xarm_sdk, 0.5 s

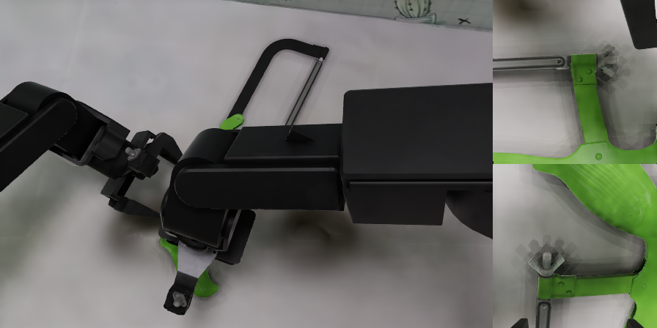R 339 32 92, 0 0 -100, 33 95 0, 43. L 402 87 55, -38 -76 -53, -89 45 0, 74. Camera 242 -21 781, 27 1 -96, 0 -100 -1
right.set_servo_cartesian([338.8, 31.7, 91.5, 179.9, 0.3, 160.9])
right.set_gripper_position(368)
left.set_servo_cartesian([402.0, 87.4, 55.0, -179.6, -57.8, -117.0])
left.set_gripper_position(628)

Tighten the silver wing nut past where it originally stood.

finish()
